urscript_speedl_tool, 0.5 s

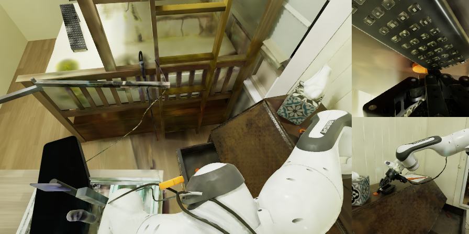R 550 672 362, 9 76 65, -99 1 12, 3. Camera 950, 0 83 56, 100 0 0

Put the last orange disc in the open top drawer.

speedl(in_tool([-0.037, -0.001, -0.017, 0.00, 0.59, 0.00]), a=5)
rq_move(114)
